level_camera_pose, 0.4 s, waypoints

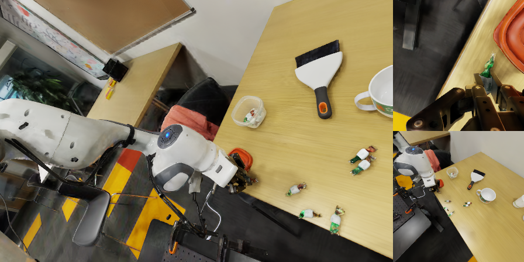R -322 602 294, 1 100 0, 15 0 99, 15. Camera 631, -54 59 60, 74 67 0
R420650323501600500515500599015

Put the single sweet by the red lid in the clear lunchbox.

R426628361500600500468500595000
